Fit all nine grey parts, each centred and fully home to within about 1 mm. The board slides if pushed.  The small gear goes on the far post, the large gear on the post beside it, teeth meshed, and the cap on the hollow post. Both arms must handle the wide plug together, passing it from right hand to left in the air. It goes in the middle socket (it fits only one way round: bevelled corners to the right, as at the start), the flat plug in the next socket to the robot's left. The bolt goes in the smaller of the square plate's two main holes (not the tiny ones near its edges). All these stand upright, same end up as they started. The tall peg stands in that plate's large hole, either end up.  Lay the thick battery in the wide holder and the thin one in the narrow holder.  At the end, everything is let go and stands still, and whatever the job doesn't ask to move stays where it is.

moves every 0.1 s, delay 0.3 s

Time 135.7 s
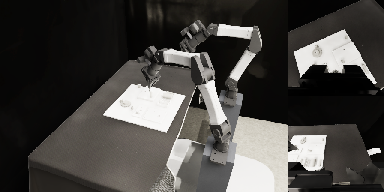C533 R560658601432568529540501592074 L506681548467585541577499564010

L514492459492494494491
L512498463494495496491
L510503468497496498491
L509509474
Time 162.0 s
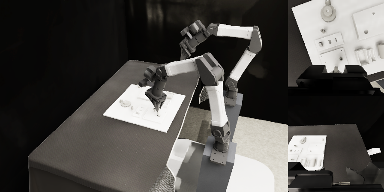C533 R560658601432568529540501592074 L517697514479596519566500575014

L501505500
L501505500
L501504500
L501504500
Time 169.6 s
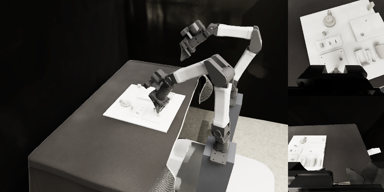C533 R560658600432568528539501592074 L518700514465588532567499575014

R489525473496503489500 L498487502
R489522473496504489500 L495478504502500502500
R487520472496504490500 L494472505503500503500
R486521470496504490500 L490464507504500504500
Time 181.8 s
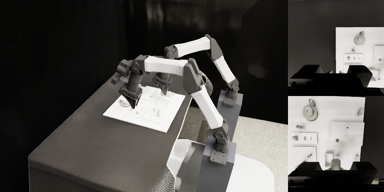C533 R532692548480597511538498592029 L486681499473595514541498591027

R489504488498501502490
R490506490499501503490
R489507490499501504490
R488509490499501504490
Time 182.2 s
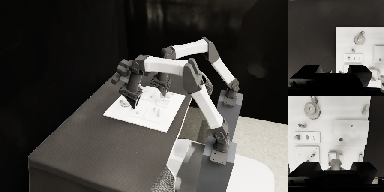C533 R531692544483598510539498592029 L486681499473595514541498591027

R487510491499501504490
R486507492498501505490
R485506493498500505490
R486505494499500505490
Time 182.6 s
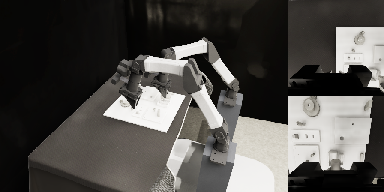C533 R531694543485598510539497592029 L486681499473595514541498591027

R485502493499500505490
R486502494499500505490
R486502494499500505490
R487501494499500505490
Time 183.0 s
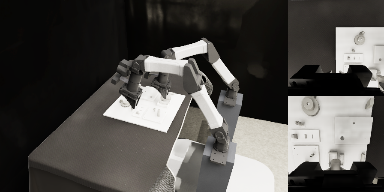C533 R531695543485598510539497592029 L486681499473595514541498591027

R489499495499500504490
R492497497499500503490
R494496499
R498497500
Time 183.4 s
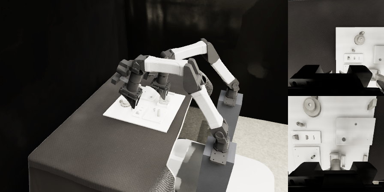C533 R530696542483598509539498592029 L486681499473595514541498591027

hold
R502501501
R502501501
R502501501
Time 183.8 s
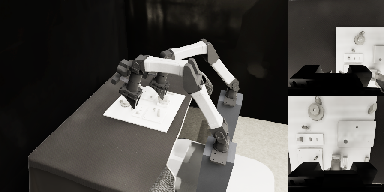C533 R527695541480598508539500592029 L486681499473595514541498591027

R502501501
R502501501
R502501501
R502501501
R502501501
R502501501
R502501501
hold
R502501500
hold
R501506500
R501510501
R499512501
R495511501
R489508501
R487506501
R487504502
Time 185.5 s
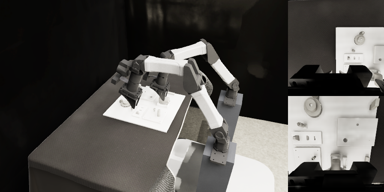C533 R529698541483598509539499592029 L486680499473595514541498591027

R485500504499500503490
R487500503500501505490
R490502502501500507490
R493503500503500510490
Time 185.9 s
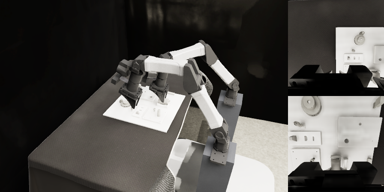C533 R528700541484598509539498592029 L486680499473595514541498591027

R493502500504500514490
R492496502505501515490
R492497502506501514490
R492497503505501510490
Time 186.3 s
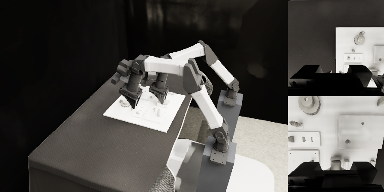C533 R528703541480598508539500592029 L486680499473595514541498591027

R492497503504501508490
R493497503503501506490
R493497503502501505490
R493497503502501505490
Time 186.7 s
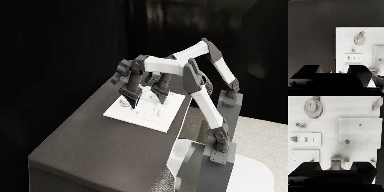C533 R528704541473596511539501592029 L486680499473595514541498591027

R493497503502501505490
R493497503502501505490
R493497503502501504490
R493497502501501503490
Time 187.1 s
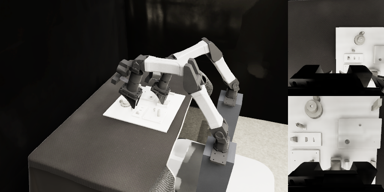C533 R528704541472595511539501592029 L486680499473595514541498591027

R494497501
R494497500
R494497500
R496495500
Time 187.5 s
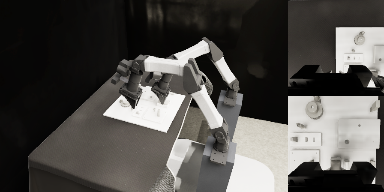C533 R528704541471595512539500592029 L486680499473595514541498591027

R500493500
R500493500500500502514
R500493500500500502514
R500493499500500502512
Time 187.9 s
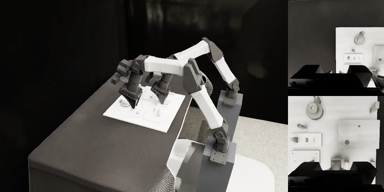C533 R527704541471595513539500592029 L486680499473595514541498591027

R505494498
R510495498498499497500
R512496499498499496500
R511496498498499496500
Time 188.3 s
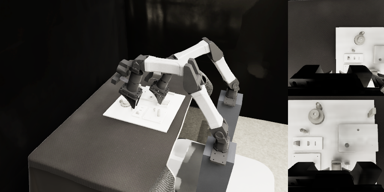C533 R524703542466593514540500592043 L486680499473595514541498591027

R511488497499499496500
R510480497499499496500
R507471499
R503462499
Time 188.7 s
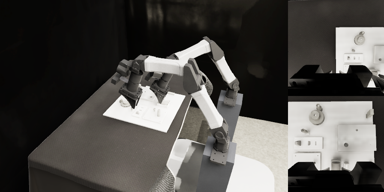C533 R525702542466593514540500592043 L486680499473595514541498591027

R506461505
R511464511
R519476522
R522486532500501498500
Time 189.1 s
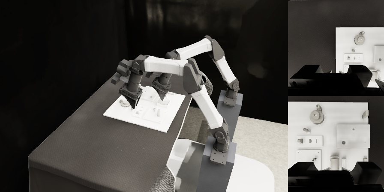C533 R528695542469594514540499592043 L486680499473595514541498591027

R523496535
R521502536
R519505534
R519506535500498501500
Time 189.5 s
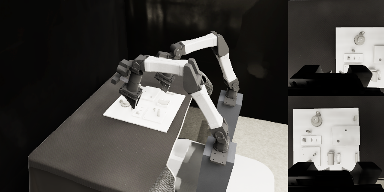C533 R535685550469594514542500591043 L486680499473595514541498591027

R510503526500498502500
R506504525500498503500
R503507523500498504500
R504509520499497503500
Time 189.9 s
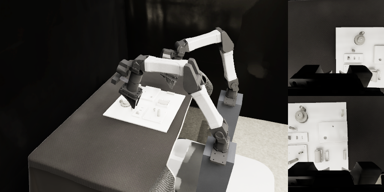C533 R544687562473595516544497590043 L486680499473595514541498591027

R503513518500498502489
R497513512500497503489
R496515508499497503495
R495511505499497503505
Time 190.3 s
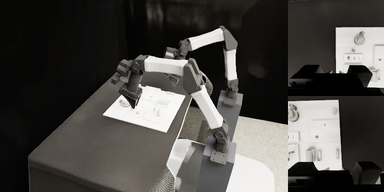C533 R548689568473595516545498589040 L486680499473595514541498591027

R493510504499498503500
R491508502500498504500
R491509501500498503500
R492510501500498503500
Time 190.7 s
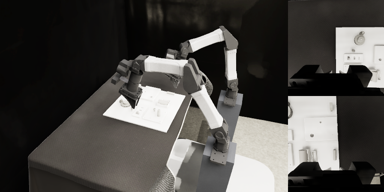C533 R550693571473595516544498590031 L486680499473595514541498591027

R493510501
R493512501
R494509501
R493506501
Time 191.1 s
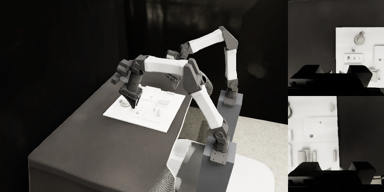C533 R549695571471595516544498590031 L486680499473595514541498591027

R493504501
R494504501
R495504501
R495504501
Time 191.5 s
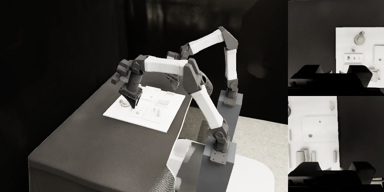C533 R549697571470594516543499590031 L486680499473595514541498591027

R496504501
R497504501
R499504501
R500504500
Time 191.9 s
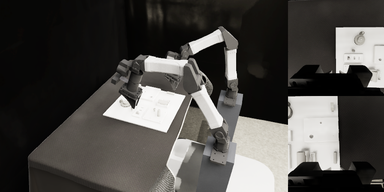C533 R548697571469594515542499591031 L486680499473595514541498591027

R501504500
R501504500
R501503500
hold
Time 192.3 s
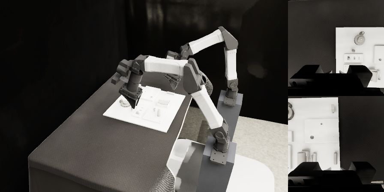C533 R547697571468594515542500591031 L486680499473595514541498591027

hold
hold
R496505502
R492511503
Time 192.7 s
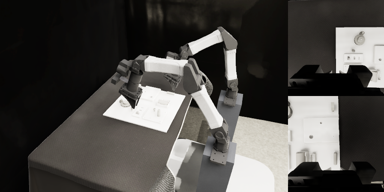C533 R547698571469594515542499591031 L486680499473595514541498591027

R492510503
R491509503
R490506503499500501500
R489506503
R490505502
R489502501
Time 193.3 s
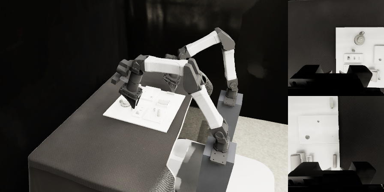C533 R546702572471595515542499591031 L486680499473595514541498591027

R488500501500500504500
R487500501500500504500
R487502502500500503500
R489502502
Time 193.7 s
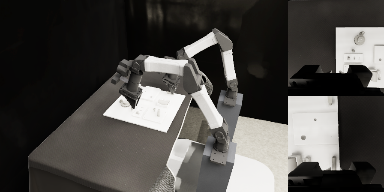C533 R545705573473595514543499590031 L486680499473595514541498591027

R491499501
R491495501500500503500
R490493501501500504500
R491493500501499504500
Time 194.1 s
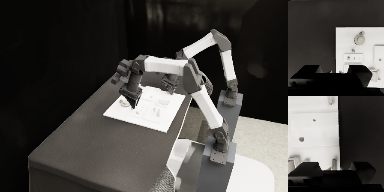C533 R545708574473595514543499590031 L486680499473595514541498591027

R491493500500500503500
R493493500
R494494500
R498497500
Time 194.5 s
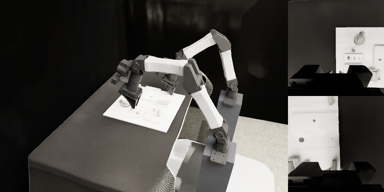C533 R544708574472595514543499590031 L486680499473595514541498591027

hold
hold
R501500500500500500474
R501500500500500500474
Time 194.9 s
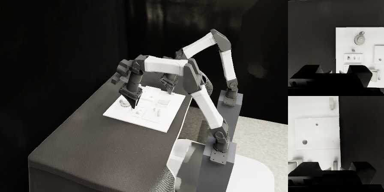C533 R542706574470594514543500590031 L486680499473595514541498591027

R501500500500500500486
R501500500500500500494
R501500500500500500494
R501500500500500500494
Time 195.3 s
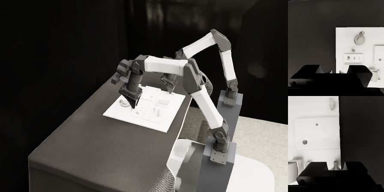C533 R542706574470594514543500590012 L486680499473595514541498591027

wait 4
R501489500
R501478500
R500465497
R497454495
R495453486500499499490
R496459478499499496490
R497474465497499491490
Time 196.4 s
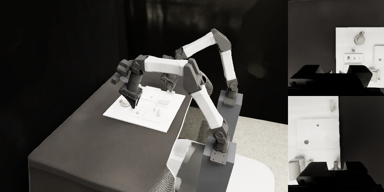C533 R541702574471595514543500590012 L486680499473595514541498591027

R499491457496499486490
R504507462496500484490
R507516463496500482490
R508516467496500482490
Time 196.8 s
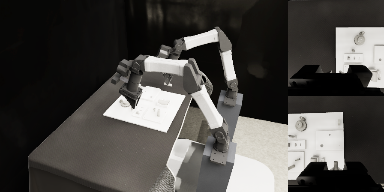C533 R534686566467594512540503591012 L486680499473595514541498591027

R504511473496501486490
R505514477497501490490
R508516483499501492490
R506518486500501494490
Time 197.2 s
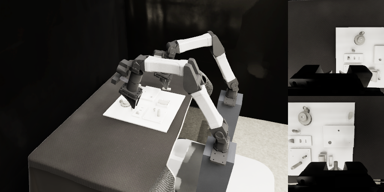C533 R532689556479597508539501592012 L486680499473595514541498591027

R504517488500501495490
R503518492500501496490
R503518494500501497490
R502519495
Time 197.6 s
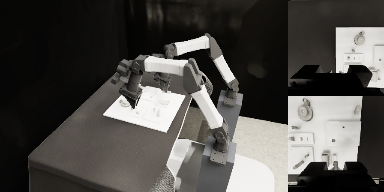C533 R533692552483598507539500592012 L486680499473595514541498591027

R502520495
R501519495
R501520495
R501518495
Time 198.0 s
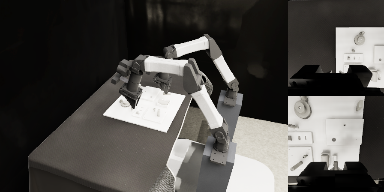C533 R533694552484598507540500592012 L486680499473595514541498591027

R501515495
R501512495
R502512495
R503512495
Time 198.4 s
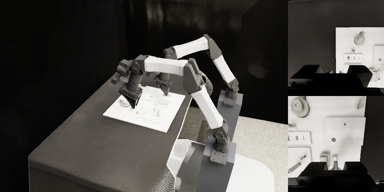C533 R533696552483598507540500592012 L486680499473595514541498591027

R503511495500500497490
R503510496
R502507498
R501503499
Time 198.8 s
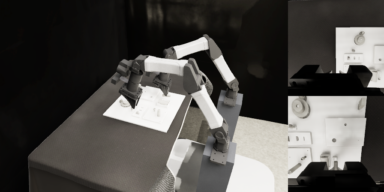C533 R533698551483598507540500592012 L486680499473595514541498591027

hold
hold
hold
R499505499
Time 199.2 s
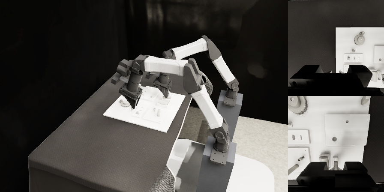C533 R534700551485599507540499592012 L486680499473595514541498591027

R498510499
R497512499
R495510500
R493507501
R492503502
R491499504
R490496504
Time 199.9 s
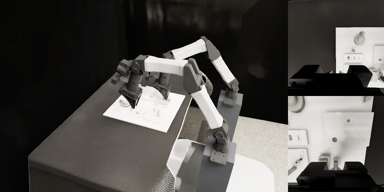C533 R533703550486599507540499592012 L486680499473595514541498591027

R491496503501499505490
R493496502502499508490
R494497502503499512490
R494494502505500515490
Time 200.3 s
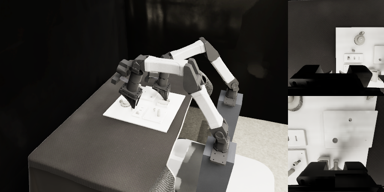C533 R533705550487599507540498592012 L486680499473595514541498591027

R495495501506500515490
R497496501506500513490
R497496501504500509490
R497496501503500506490
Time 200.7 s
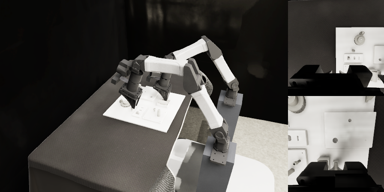C533 R533705550478597509540501592012 L486680499473595514541498591027

R497496501502500503490
R497496501502500503490
R497496501501500503490
R497496501501500503490
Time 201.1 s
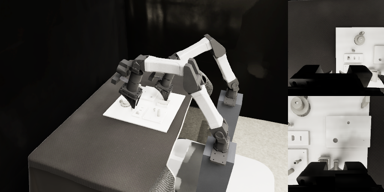C533 R533705550472595512539500592012 L486680499473595514541498591027

R497496501
R497496501
R497496501
R497497501
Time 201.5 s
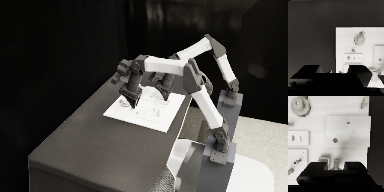C533 R533705550472595512539500592012 L486680499473595514541498591027

R497497501
R497497501
R497497501
R497497501
R498497500
R498497500
R498497500
R498497500
R498497500
R498497500
R498497500
R498497500
R498497500
R498497500
R498497500
R499498500
R500499500
R500499500500500501514
R500501500500500500514
R500503501500501500514
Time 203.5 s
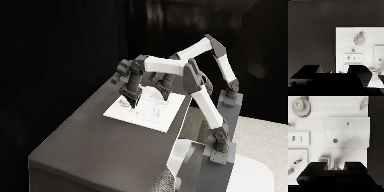C533 R533705550471595513539500592012 L486680499473595514541498591027

R505506501
R509508501500500495500
R511509501500500494500
R511508501500500494500
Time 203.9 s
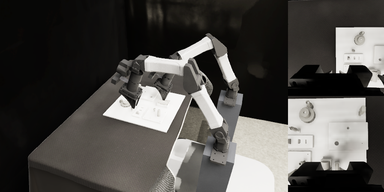C533 R530703550465593513539502592025 L486680499473595514541498591027

R511499500500500494500
R511489500500500495500
R507478500499500497500
R502467500
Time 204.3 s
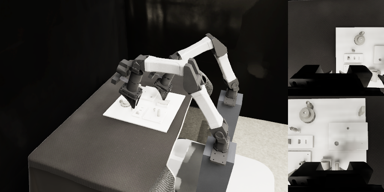C533 R531703551467593513539501592025 L486680499473595514541498591027

R496461502
R495458505
R494465508500499503500
R495472513501500504500
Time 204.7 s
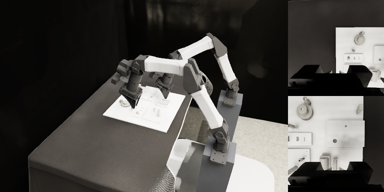C533 R533699551470595514539499592025 L486680499473595514541498591027

R494481517504499509500
R489484520507499515500
R481487526510499521500
R471489531511500525500
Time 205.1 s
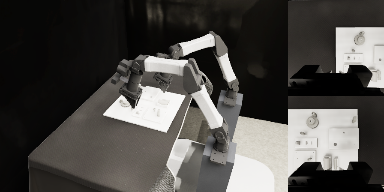C533 R530689553466593514540501592025 L486680499473595514541498591027

R461490536511500527500
R456490539512500529500
R454488539512500530500
R454485538512499530500
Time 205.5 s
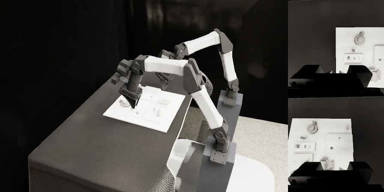C533 R528688559453586520539500592025 L486680499473595514541498591027

R454481537512499531500
R454479537512499532500
R457478536512499532500
R458477535512499532500
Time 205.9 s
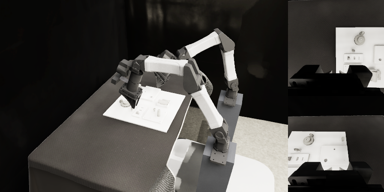C533 R518691572434569529539499592025 L486680499473595514541498591027

R463478529512499531500
R467482525513499530500
R472494520510499523500
R477503519508500516500
